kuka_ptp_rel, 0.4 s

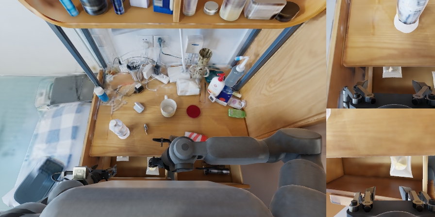R joints -23 49 -62 126 135 0 63, 129 34 49, -13 38 -92, -5 -93 -37, 49. L joints 131 -27 -28 -141 -68 20 -50, 130 258 73, 37 0 -93, 1 -100 0, 89. Camera 113 -7 834, 38 0 -93, 1 -100 0

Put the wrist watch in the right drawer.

R: PTP_REL {A1 0.21, A2 1.49, A3 1.02, A4 -1.19, A5 -3.34, A6 -3.22, A7 0.56}
R: GRIP(48.2)
L: GRIP(89.4)
